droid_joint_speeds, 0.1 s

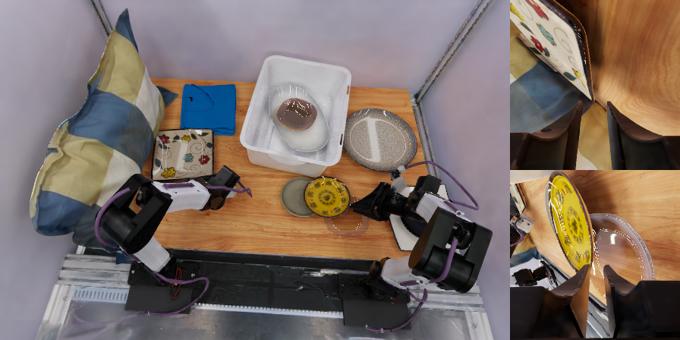R joints -25 84 34 -30 -54 2, 232 -267 57, 44 68 -59, -16 -59 -79, 19. L joints -35 92 35 -15 -45 48, 283 277 40, 58 45 -67, -73 -8 -68, 26. Camera -142 33 959, 47 2 -88, 6 -100 1

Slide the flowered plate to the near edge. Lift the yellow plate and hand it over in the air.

[0.15, 0.08, -0.08, 0.37, 0.04, 0.26, 0.77, 0.14, 0.20, -0.03, 0.36, 0.02, 0.17, 0.70]
